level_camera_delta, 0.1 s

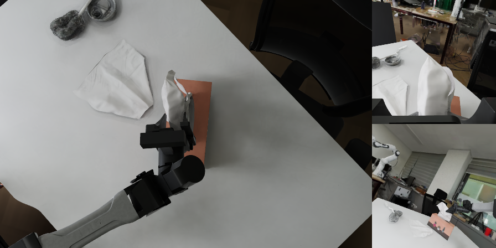R -26 1003 112, -1 32 95, 99 -15 6, 45. Camera 1220, 0 100 10, 100 0 0

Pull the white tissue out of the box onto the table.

R500501500500500500494
